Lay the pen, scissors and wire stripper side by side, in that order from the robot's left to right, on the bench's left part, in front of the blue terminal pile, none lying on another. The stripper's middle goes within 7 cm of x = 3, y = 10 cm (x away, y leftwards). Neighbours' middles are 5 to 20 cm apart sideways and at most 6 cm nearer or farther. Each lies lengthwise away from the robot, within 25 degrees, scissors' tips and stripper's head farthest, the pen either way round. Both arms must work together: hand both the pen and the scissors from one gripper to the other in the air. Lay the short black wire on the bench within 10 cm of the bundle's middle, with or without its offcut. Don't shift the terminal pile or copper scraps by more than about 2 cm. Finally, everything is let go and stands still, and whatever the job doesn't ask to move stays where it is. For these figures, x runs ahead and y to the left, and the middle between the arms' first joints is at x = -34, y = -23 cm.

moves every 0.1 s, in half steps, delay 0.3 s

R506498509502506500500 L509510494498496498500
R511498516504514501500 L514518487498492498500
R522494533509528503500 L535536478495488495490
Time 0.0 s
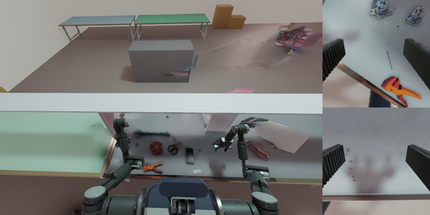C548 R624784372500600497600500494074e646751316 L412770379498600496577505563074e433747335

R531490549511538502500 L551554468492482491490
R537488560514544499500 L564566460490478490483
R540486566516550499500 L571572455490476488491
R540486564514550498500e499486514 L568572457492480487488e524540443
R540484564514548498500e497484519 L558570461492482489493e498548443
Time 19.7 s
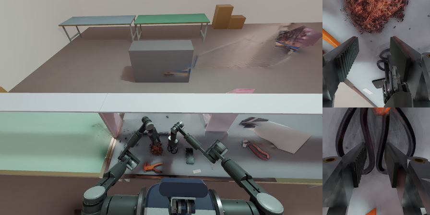C548 R518799384500600500582500442024e584726338 L486777386524596489541500591043e422739344

R490470492500440500490 L494500501
R488478490502440500490
R490486492502440500490
R488490490500438500490
R488490490500440500490 Le483488509
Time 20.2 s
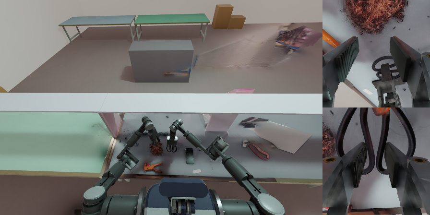C548 R516791381500600500600500497024e584721340 L486777387524596490541500591043e420738345

R490492490502440500490 Le483488509
R490492490502440500490 L496500503
R490492490500440500490
R488492490500438500490
R490494492500446500490
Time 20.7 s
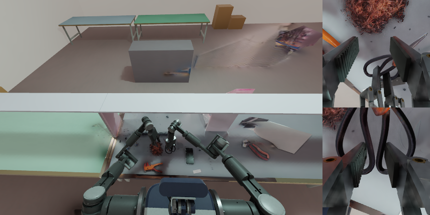C548 R513788378500600500584500555024e584717342 L486777386524596489541500591043e418737346

R490494492500456500490
R495496495500470500490 Le487490506
R495496497500482500490 Le487490506
R498498498500490500490 L494500503
hold
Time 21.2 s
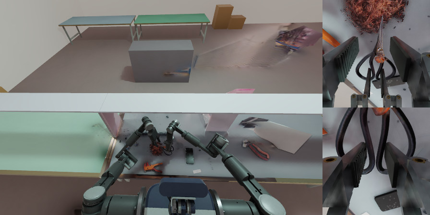C548 R511786376500600500546500589024e583714342 L486777386525596489541500591043e418737346

hold
hold
hold
hold
hold
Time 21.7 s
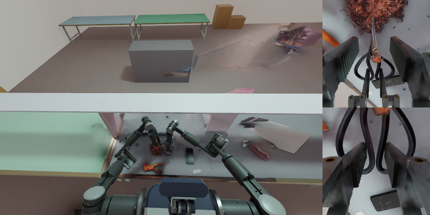C548 R510786375500600500540500592024e583714342 L486777387524596489541500591043e416736346

hold
L498508500500498500495
L494518501498498500495
L490532500498498500484
L488542502498496500488
L492540499498498502491
L497532496
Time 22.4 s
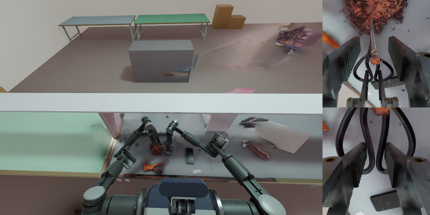C548 R510786375500600500540500592024e583714342 L485778387525596490540500592036e415736346

L501522496
L502514498
L502506498500500500486
L500502498500500500486
L500502500500500498482
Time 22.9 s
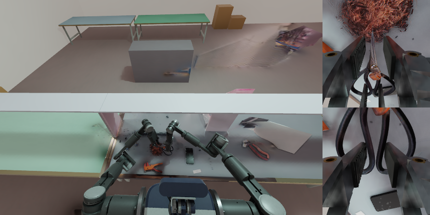C548 R510786375500600500540500592024e583714342 L484786387524597490539500592025e414739344

L500500500500500500490
L500500500500500500491
L502500500500500500491
L500500500500500500491
hold
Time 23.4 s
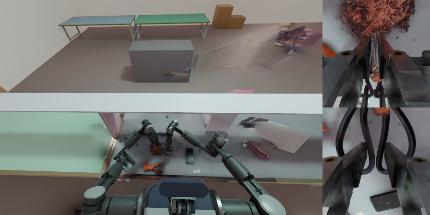C548 R510786376500600500540500591024e583714342 L484787387524597489539501592010e414740343

R500500500500500500524
R500500500500500500524
R500500500502502500520
R500500500500502500505
R502492502 L500502500
R502482502 L500506500
R506468501 L498510500
R512458500502504502500 L496514499
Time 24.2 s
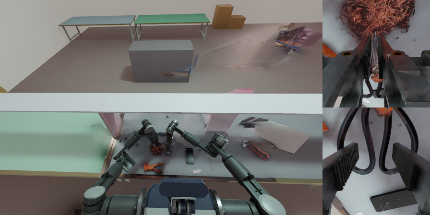C548 R510786375500600500540500592045e583713343 L484787387524597489539501592009e414740343

R537468502503510504500 L470516493500516500492
R563482503503516504500 L443516488500528500492
R586496503503520506500 L404518485500540500492
R596504501503522508500 L377518481500556500492
R602506502505524505500 L363516482500558502492
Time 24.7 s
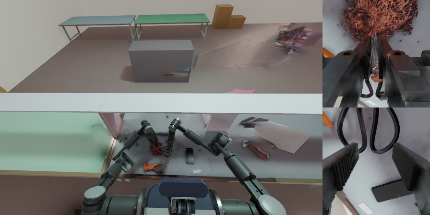C548 R515777375498600501544500590045e590712344 L480790386524596488547500588009e410741343

R602506500505522505500 L361514482500558502492e428494482
R601506498505522505500 L360516480500558502492e431496478
R601506498505524505500 L366518477498558502492
R598506501503522506500 L364518478498556502492
R595506499503520504500 L364516480500556502492
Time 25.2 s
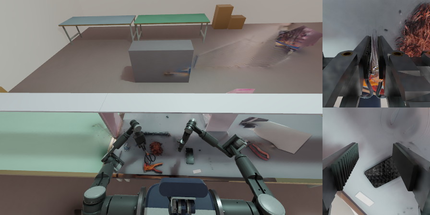C548 R539777374493600506561500579045e616720344 L448794381514596478587499550009e390739340

R571504499504516501500 L391526483500544502492
R547504500502512502500 L418536486500530502492e462506470
R522502500 L455536490500516502492e486516478
R508502501 L486536492
L497524496
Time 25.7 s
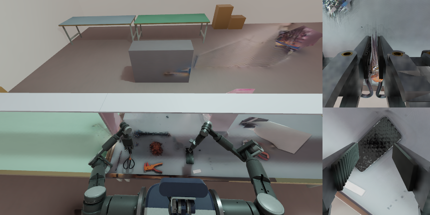C548 R560778374491599510574500567045e638724338 L417799376501597474600499501009e373735333

L500510498
L500504498498500500523
Re509486503 L500502498498500500523
Re509486503 L500500500500500500519
R504498501 L500500500500500500505
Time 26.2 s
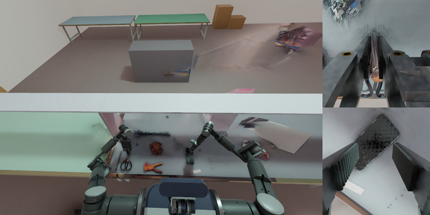C548 R562778374490599510575500566045e640725337 L413805375499597474600500497010e371738330

hold
hold
hold
hold
hold
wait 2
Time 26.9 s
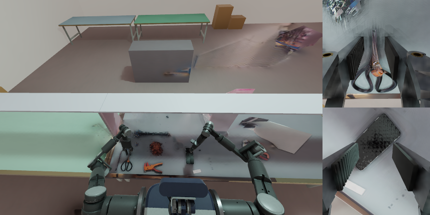C548 R562779373490599510575501566045e641724338 L413806375499596474600500497029e371738331

L500492500
L500486500
L509476496502508500506
L519468491504516497506
L538466483503530495516
L550468475503540495514
L563472468505550495525
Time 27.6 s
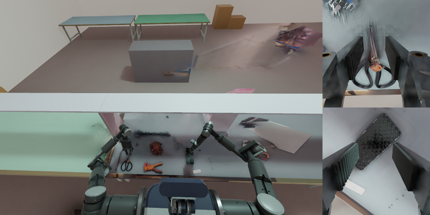C548 R562778373490599510575501566045e641724338 L415802374499597474600499493032e372737331

L573476465507556493518
L575482462504558491521
L574486460503558491513
L574490460501556492511
L575496462500558490505e480364571
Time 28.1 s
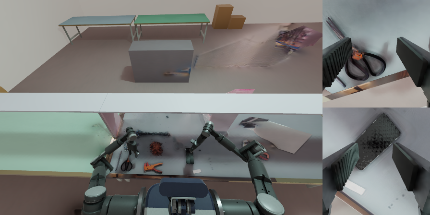C548 R562778373490599510575501566045e641724338 L430795365494598479587495451062e376736335

L567498466499558492500
L542492474500556500500e552490527
L574500460495556493500
L580502457494556491500
L570504461494550491500
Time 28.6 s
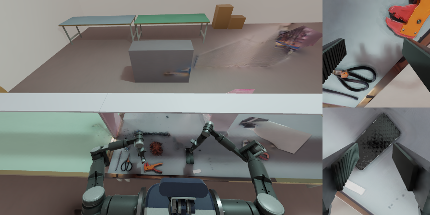C548 R562778373490599510575501566045e641724338 L449793356491598483547489412072e380722345

L563504464497544492500
L544502476499530494500
L531500482499518494500
L513500492500508498500
L505500495
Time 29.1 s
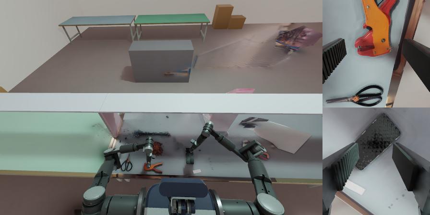C548 R562778373490599510575501566045e641724338 L465793347490598483502483401072e398732347

hold
hold
hold
hold
L502510500
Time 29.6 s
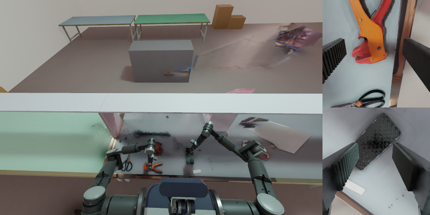C548 R562778373490599510575501566045e641724338 L468793345490598483496483402072e401735346

L502518500
L504534497502500498496
L504546499504500497500e507558460
L503546495502500498500e510564455
L506540491502500498500
L501526494
L497514496e514540467
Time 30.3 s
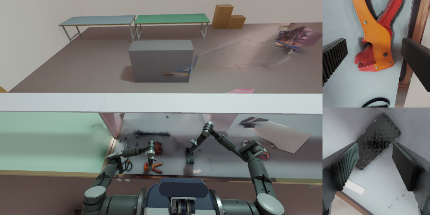C548 R562778373490599510575501566045e641724338 L468801346491599486495486401069e402742341

L500506498500500500484e522546464
L508504490497500496484
L504502497498500498479
L500500500500500500491e522528476
L500500500500500500460e527534469
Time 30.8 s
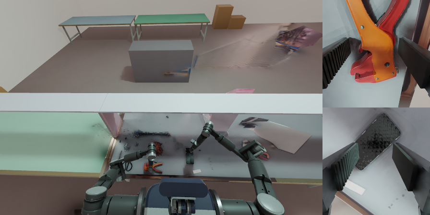C548 R562778373490599510575501566045e641724338 L469806345491599487495486401057e405752334

L507502493500500498460
L500492500500500500460
L496482503e523510492
L497470505498500502490e533510492
L504460497
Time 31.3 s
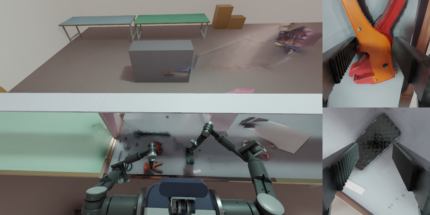C548 R562778373490599510575501566045e641724338 L469806344492599486495486401049e408754331

L502466502
L497474509502500502490e508488513
L488486510e520514488
hold
Le510514488
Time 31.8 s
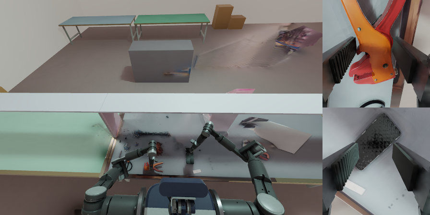C548 R562778373490599510575501566045e641724338 L469799344490598484496483402049e409750336

L495500505e517522481
Le522528478
hold
hold
L493498505e516518485
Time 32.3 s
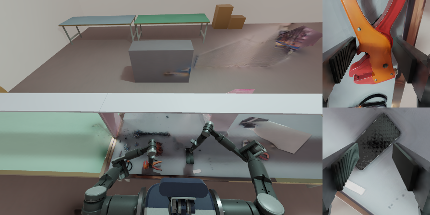C548 R562778373490599510575501566045e641724338 L469798345489598484496484401049e409749337

L496498503e522528476
Le522528478
Le520526478
Le520526478
Le522528478
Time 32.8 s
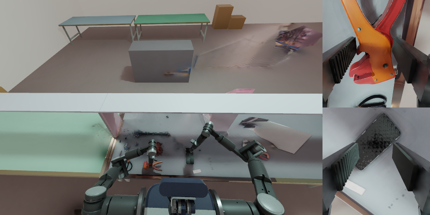C548 R562778373490599510575501566045e641724338 L469798345489598484496484401049e408748337

Le522528476
Le524530475
Le524530475
L495500505500510500490
L490500510502520498490
L477500518499536496490
L459498530499552496490
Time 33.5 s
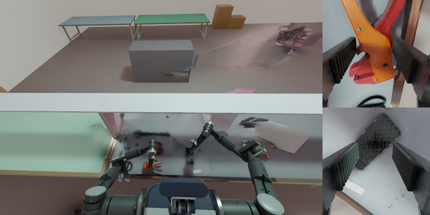C548 R562778373490599510575501566045e641724338 L469798345489598484494483402049e407747338

L459498532499558494490e442440529
L453496535497560494490
L454496537496558491490
L457498534496558489490
L455498534498558488490
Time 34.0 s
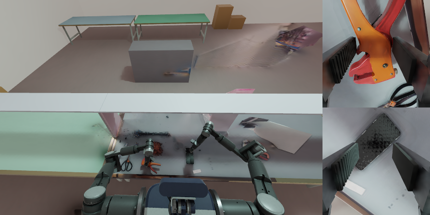C548 R562778373490599510575501566045e641724338 L462798350488598487450483415049e396736344

L457500532498560486490
L455500532498560488490
L455498532500558488490
L459502530502554487490
L457506530503552491490
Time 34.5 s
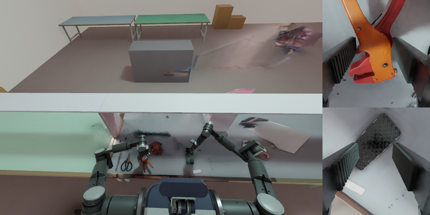C548 R562778373490599510575501566045e641724338 L452798358494599488409489460049e382727344

L469522520505536495490
L480538512506520497490
L490542502504510497490
L495538497
L499524494
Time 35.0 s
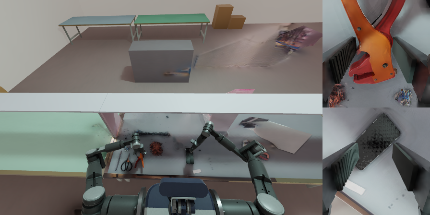C548 R562778373490599510575501566045e641724338 L443800367498600493400499505049e371722341

L499512496e504526487
L500506498502500500520e504520491
L503504495500500500521
L498502498500500500519e503510495
L500500502500500500507e503514493
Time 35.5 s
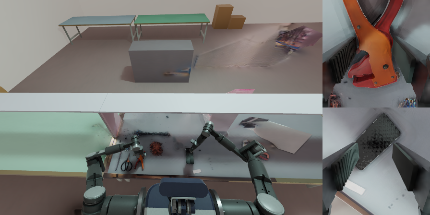C548 R562778373490599510575501566045e641724338 L443806367500600495400500508049e370727338

Le505512495
L504500497
hold
hold
hold
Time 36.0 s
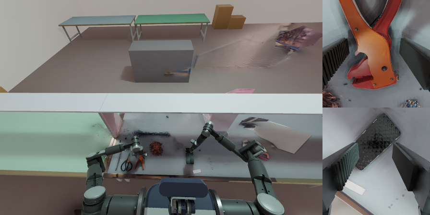C548 R562778373490599510575501566045e641724338 L443807366499600495400499508067e370727337

L500490500
L500480500
L497456515
L498436525
L501428540508500499500
L501428551512500498500
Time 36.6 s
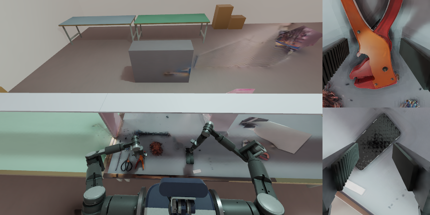C548 R562778373490599510575501566045e641724338 L443804366499600494400500508067e370724339

L499446541510500498500
L499464531506500499500
L501482514e508512501
L501494504e508520497
L504502497
